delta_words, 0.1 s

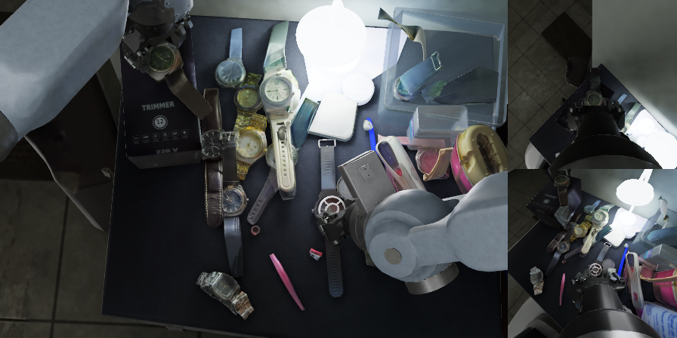R 115 1074 276, -18 93 33, 88 0 48, 38. L -133 1001 483, -6 100 7, 74 0 67, 55. Camera 1101, 0 95 30, 100 0 0

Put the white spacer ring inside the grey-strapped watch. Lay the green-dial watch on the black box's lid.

R down 1 near 1 tipaway 0 open 12 L away 1 tipaway 0 open 16
